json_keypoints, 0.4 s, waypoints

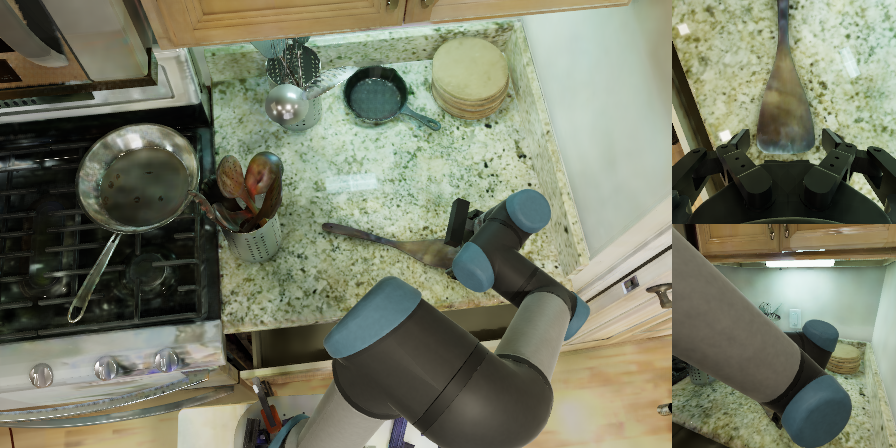R 490 -251 36, 10 25 -96, 93 -37 0, 85. Camera 101 50 1227, 38 -4 -93, -12 -99 0
{"arm": {"points": [477.5, -281.1, 151.9, 441.2, -231.8, 36.2, 538.3, -270.6, 36.5]}}

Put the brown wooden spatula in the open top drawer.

{"arm": {"points": [478.9, -277.6, 139.2, 442.4, -227.7, 23.7, 539.6, -266.7, 23.7]}}
